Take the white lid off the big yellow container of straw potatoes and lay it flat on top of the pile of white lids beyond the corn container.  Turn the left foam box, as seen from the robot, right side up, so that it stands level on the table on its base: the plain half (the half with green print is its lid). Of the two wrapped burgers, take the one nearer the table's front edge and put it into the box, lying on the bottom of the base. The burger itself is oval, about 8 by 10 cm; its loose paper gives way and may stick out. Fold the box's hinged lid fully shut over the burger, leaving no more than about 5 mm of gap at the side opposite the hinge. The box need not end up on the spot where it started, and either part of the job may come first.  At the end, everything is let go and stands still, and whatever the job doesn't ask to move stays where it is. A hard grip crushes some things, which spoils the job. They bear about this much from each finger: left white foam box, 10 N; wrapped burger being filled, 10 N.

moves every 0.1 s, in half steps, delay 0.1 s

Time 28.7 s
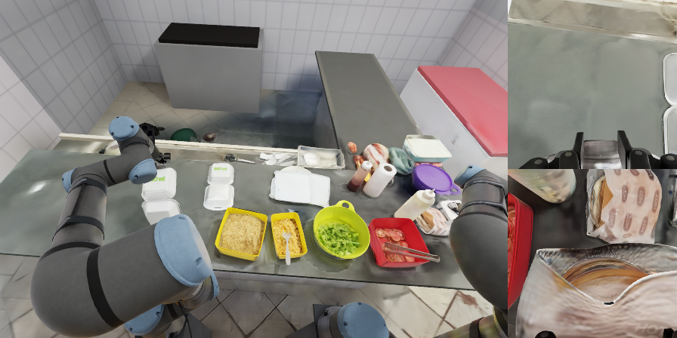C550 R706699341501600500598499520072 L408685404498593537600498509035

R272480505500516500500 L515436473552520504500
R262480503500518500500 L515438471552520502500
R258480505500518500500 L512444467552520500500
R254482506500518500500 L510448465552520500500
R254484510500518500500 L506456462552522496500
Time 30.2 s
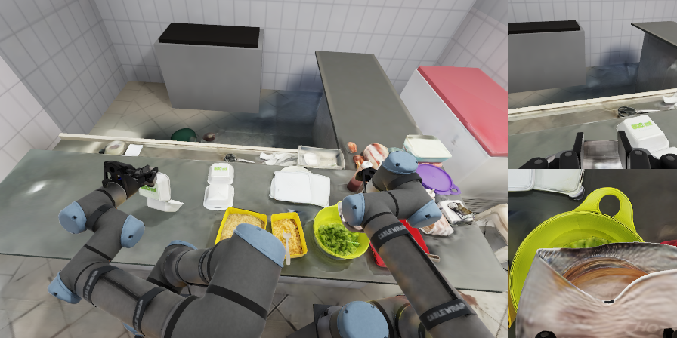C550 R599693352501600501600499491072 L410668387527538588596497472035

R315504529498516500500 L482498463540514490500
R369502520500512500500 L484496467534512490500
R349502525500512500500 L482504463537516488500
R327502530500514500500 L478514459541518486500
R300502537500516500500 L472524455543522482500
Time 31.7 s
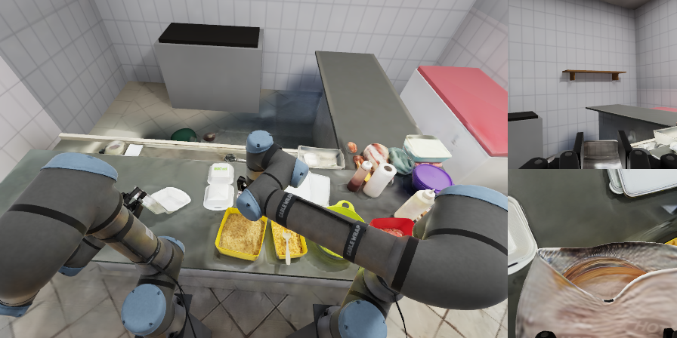C550 R504693370500600500593500463072 L400684372554484583584499445035

R300534537500516500500 L500548498
R312542537500514498500 L500542500
R325550534500512498500 L500534500
R334556536500510498500 L500528500
R341562533500510500500 L500522500
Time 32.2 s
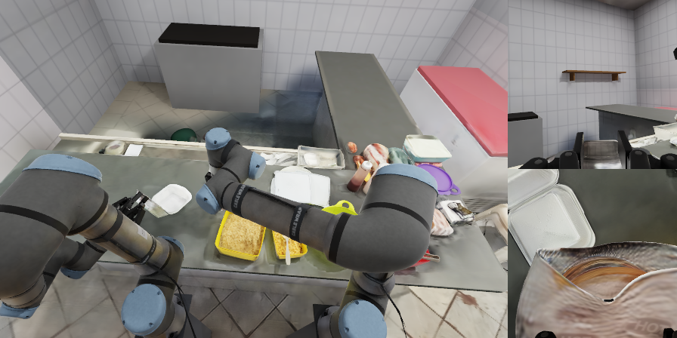C550 R477697375500600500590500456072 L400690372554483582584500445035

R345564533500508500500 L500520500
R347564533500508500500 L500516500
R347566533500508500500 L500512500
R349566533500508500500 L500508500
R349566533500508498500 L500504500
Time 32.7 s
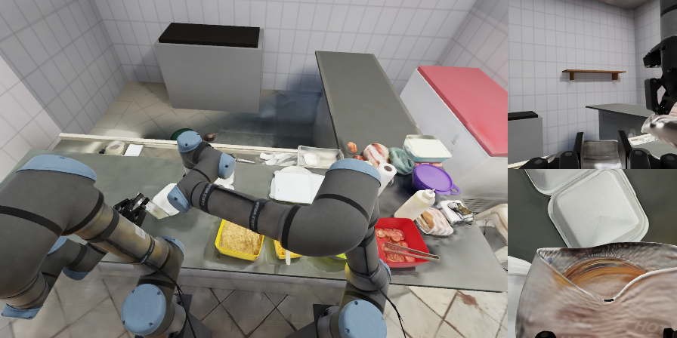C550 R453705381500600500588500452072 L400693372554483582584500445035

R349566533500510498500
R349566533500510498500
R357564531498508498500
R365562530498508500500
R383554526498506500500
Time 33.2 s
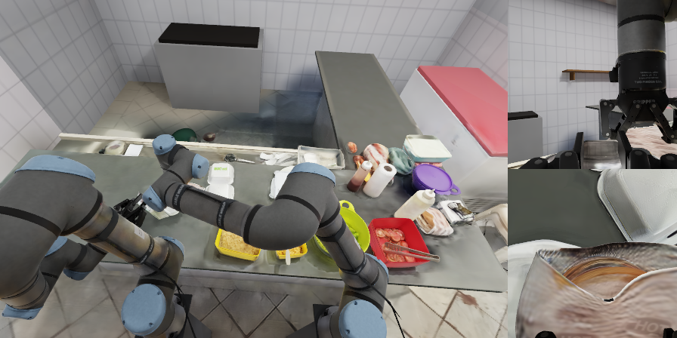C550 R428715387501600500585500448072 L400694372554483582584500445035

R399548521
R423540516500504500500
R440532511
R460524508
R476516503
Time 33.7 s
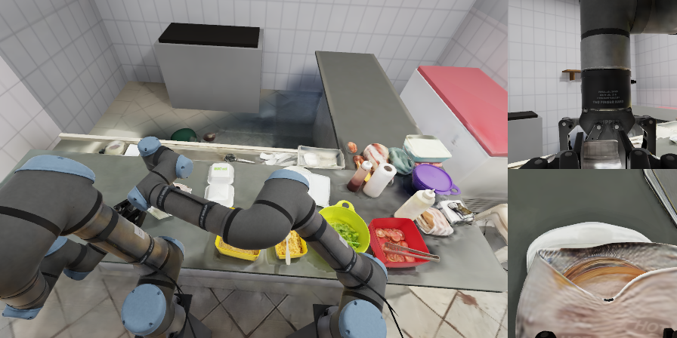C550 R414721390500600500584500446072 L400694372554483582584500445035

R488512503
R494510500
R498508500
R500508498
R500506498
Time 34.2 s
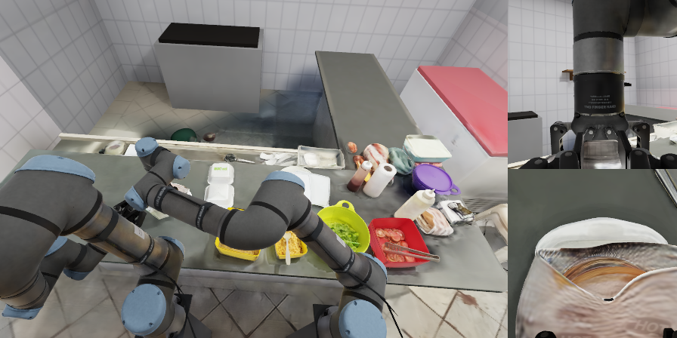C550 R412722390500600500584500445072 L400694372554483582584500445035

R500504498
hold
hold
hold
hold
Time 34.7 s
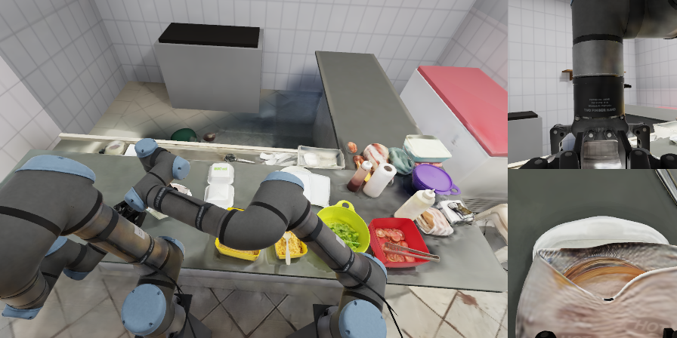C550 R412723390500600500584499445072 L400694372554483582584500445035

hold
R500506502
R500512504
R500526506
R500542508
R500556508
R500566510
R500568508
R502566506
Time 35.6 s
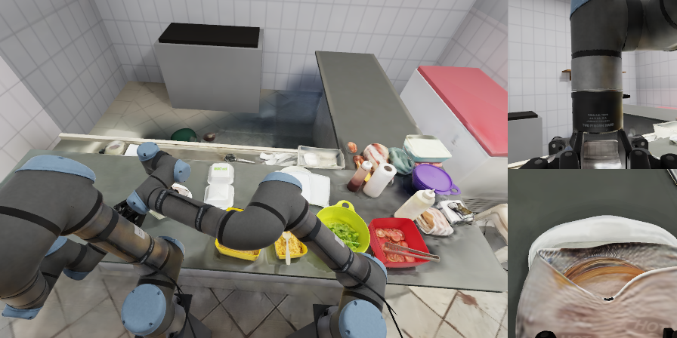C550 R411727391500600500584500445072 L400694372554483582584500445035

R502556504
R502546502
R502534502
R504524502
R504516502
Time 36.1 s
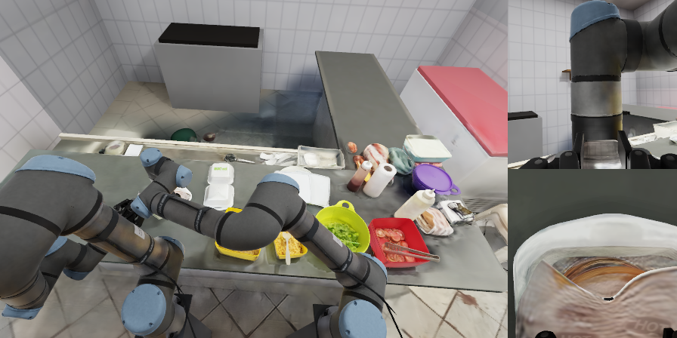C550 R411736391500600500584500445072 L400694372554483582584500445035

R504512502
R504508502
R502506502
R502504502
R502504502
R502504502
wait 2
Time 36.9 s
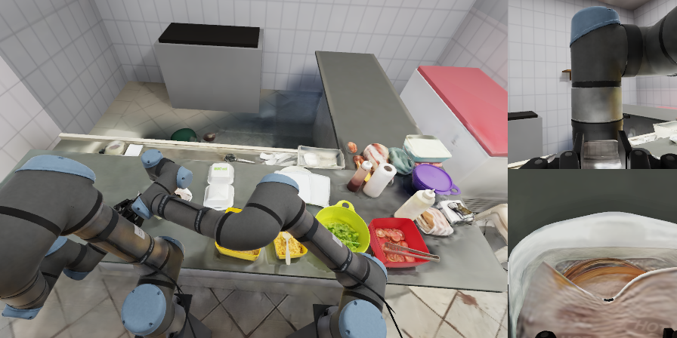C550 R411738391500600500584500445072 L400694372554483582584500445035

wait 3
R500500498500502498510
R500500498500502498510
R500498498500502498510
R500498500500500500510
R498496500
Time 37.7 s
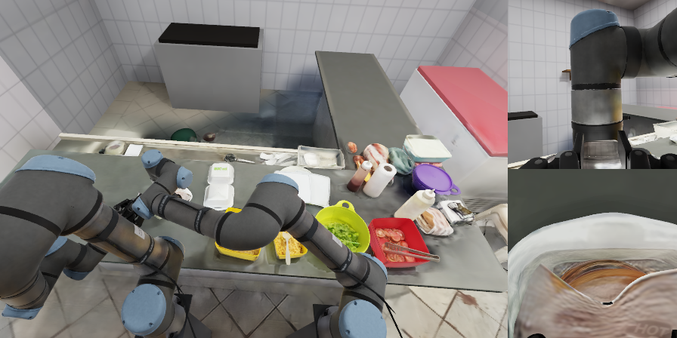C550 R412738391501600500583499445082 L400694372554483582584500445035

R498496500
R498496500
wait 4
R500494500
R500492500
R500476500
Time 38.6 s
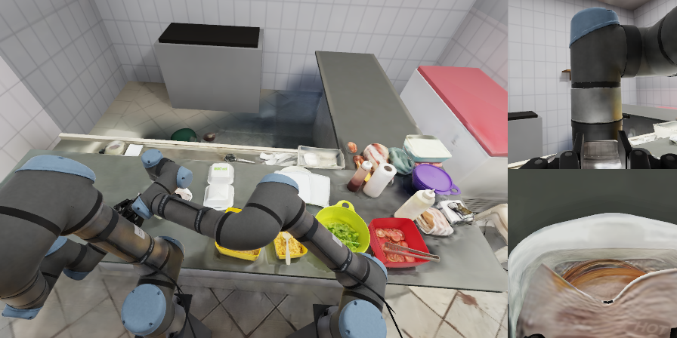C550 R411738392501600500584499445082 L400694372554483582584500445035

R500462500
R504432502
R508406502
R534386508 L506498508492500502500
R561372513 L511498516486502507500
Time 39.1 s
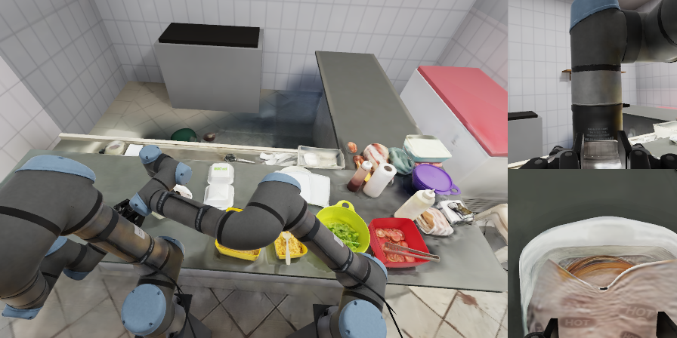C550 R412731391501600500584499445082 L400694372554483582584500445035

R605372523 L524496535473500517500
R642376529 L535496552459500528500
R674384536 L545502568448500537500
R642414529 L541500562453500532500
R654418531 L541504564452500534500
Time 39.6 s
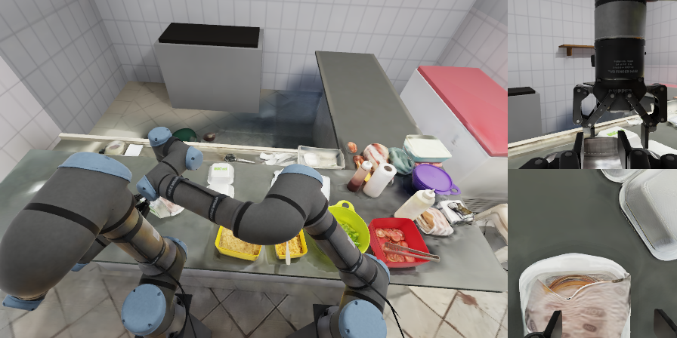C550 R425713394500600500584499445082 L403694376555498583583499444034

R611444523 L535498556459498530500
R631438528 L537506560455500532500
R599454521 L533504555459498528500
R625442526 L541514562452498534500
R597456519 L535512554459498528500
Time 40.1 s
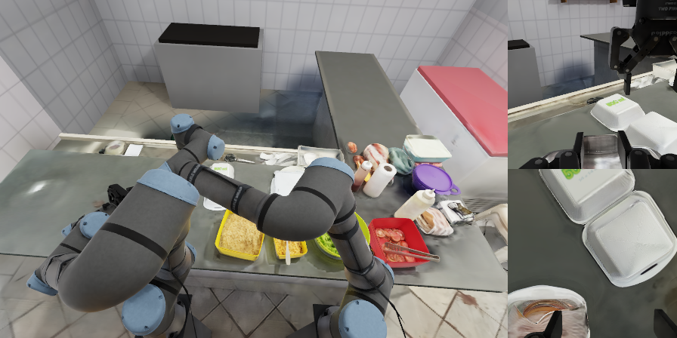C550 R446701399500600500584500445082 L409696386554531579583499444034

R611450523 L541526564450498536500
R619446524 L546540574440498543500
R611450523 L550560580428498549500
R599454521 L548572584423496556500
R571468515 L544586582419496560500
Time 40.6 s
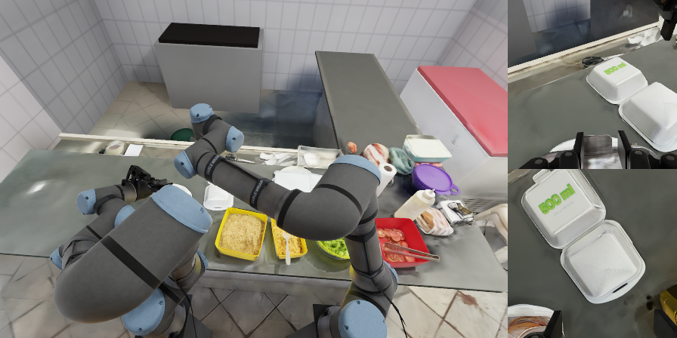C550 R463693402500600500584500445082 L417702395546562563582497443034

R545482510 L540596576419496562500
R524492505 L533600565421498560500
R512498503 L527602555425498558500
R506500502 L520592541434500549500
R504500502 L515584529442500543500
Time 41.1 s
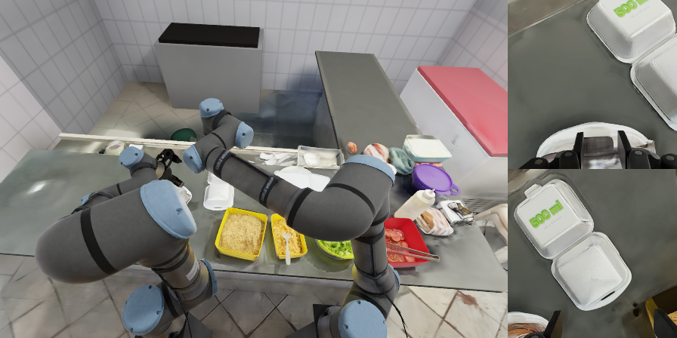C550 R470690403500600500584500445082 L422717405522593529584498445034

L511568520454500534500
L507554512463500528500
L504542508471500521500
L502534506477500517500
L502524504482500511500
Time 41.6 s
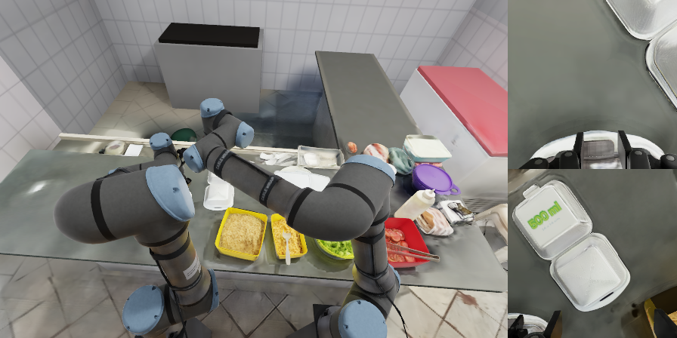C550 R470690403501600500584499445082 L424727408505600507584499446034

L502518504488500509500
L500512502492500504500
L500506502
L500504500
hold
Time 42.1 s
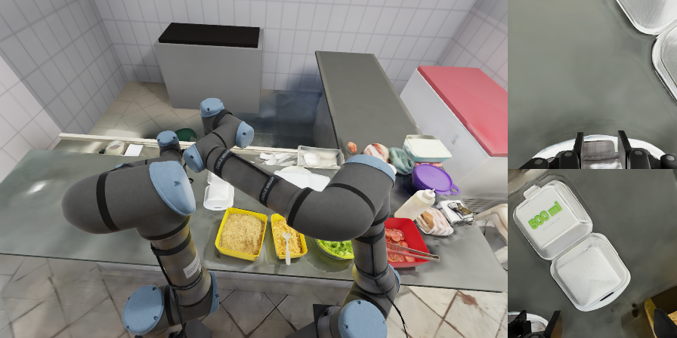C550 R470690404501600500584499445082 L424730408500600500584500446034

hold
hold
hold
L502502500500500500516
L500502500500500500516
L502500500500500500516
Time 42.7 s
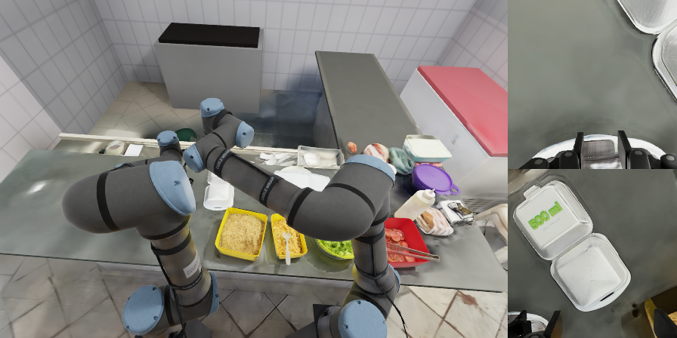C550 R470690404501600500584499445082 L424730408500600499584500446034

L500500500500500500516
L500500500
hold
hold
hold
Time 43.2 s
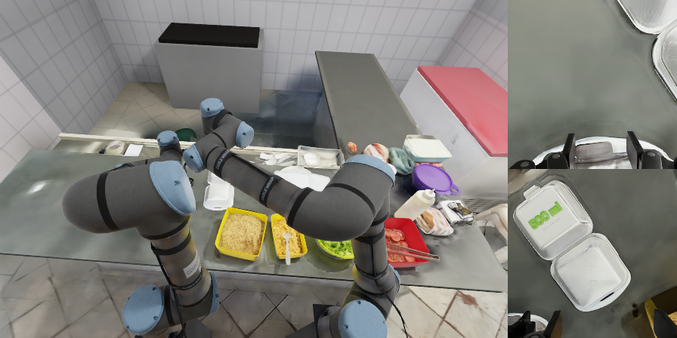C550 R470690404501600500584499445082 L424730408500600499584499446050

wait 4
L502498502
L502494502
L502480504
L502466504
L500436502
L496410498
L487382483
L476358467
L466354452
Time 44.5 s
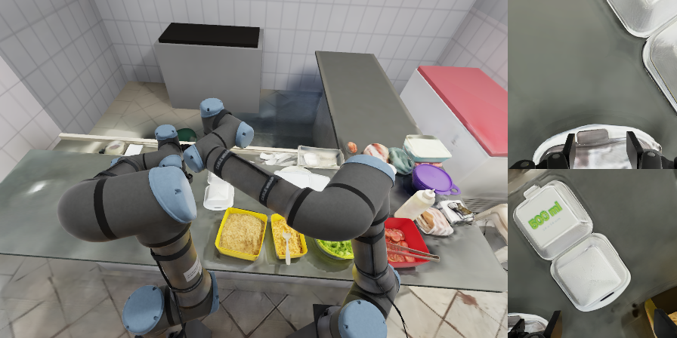C550 R470690404501600500584499445082 L424723408500600499584499446050

L457356440
L461380444
L466402450
L476434465
L483458479
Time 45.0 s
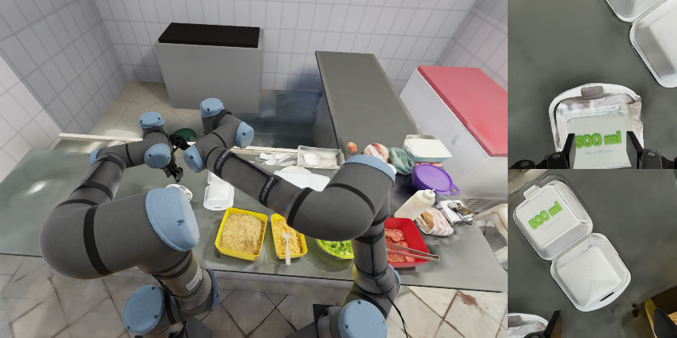C550 R470690404501600500584499445082 L419702400500600499584499446050

L489476488
L494486494
L496492498
L496494500
L498494500
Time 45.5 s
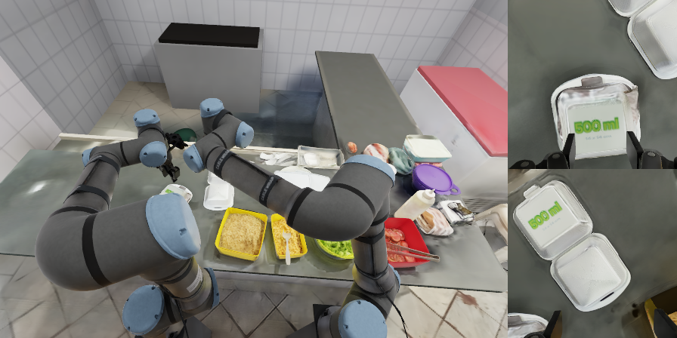C550 R470690404501600500584499445082 L417699398500600499584499446050

L498496500
hold
hold
hold
hold
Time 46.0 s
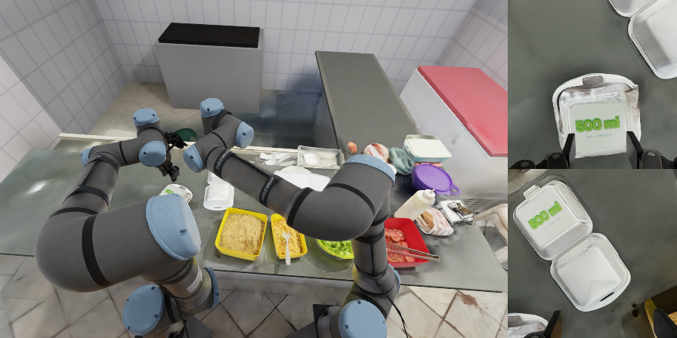C550 R470690404501600500584499445082 L417698398500600499584500446050

hold
hold
hold
hold
hold
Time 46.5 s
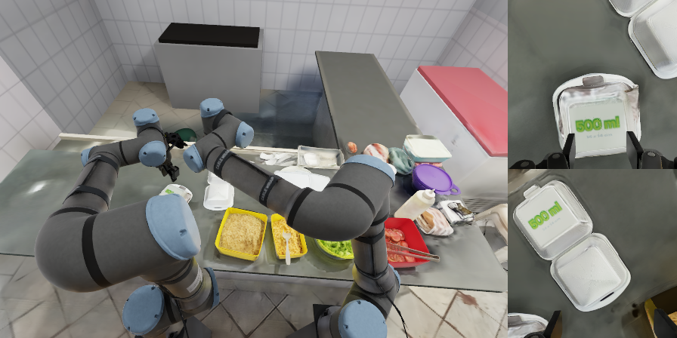C550 R470690404501600500584499445082 L417698398500600499584500446050

hold
hold
hold
hold
hold
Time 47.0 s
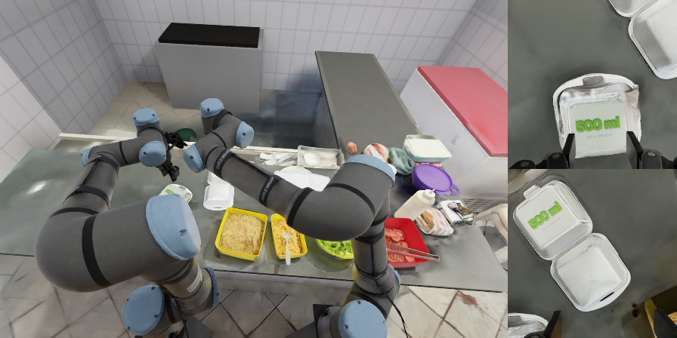C550 R470690404501600500584499445082 L417698398500600499584500446050

done
